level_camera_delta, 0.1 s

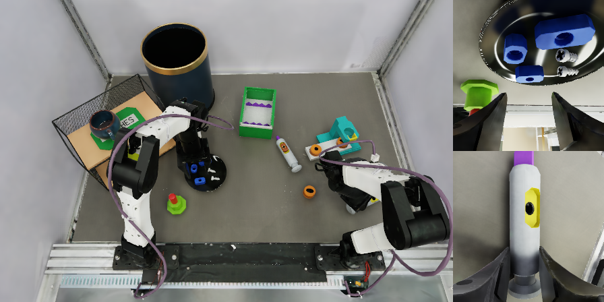R 407 941 322, 73 68 5, 39 -36 -85, 32. L -126 909 425, 6 98 -18, 98 -3 17, 55. Camera 965, -3 87 48, 100 3 0

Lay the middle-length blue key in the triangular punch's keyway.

R500500500500500500468 L503506491493500502499
